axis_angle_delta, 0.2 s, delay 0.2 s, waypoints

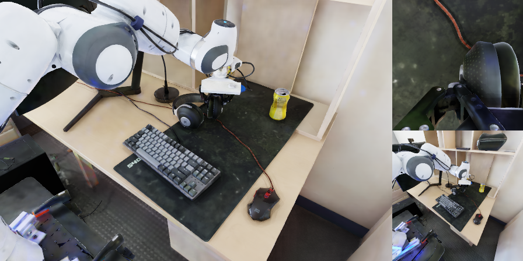R 789 -54 64, 10 11 -99, -50 86 4, 51. Camera 64 -470 638, 62 44 -65, 58 -82 0

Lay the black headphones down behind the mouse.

position: 0.7 -0.4 3.6; rotation: 0.68 -0.71 0.17 1.7; gripper: 1.1
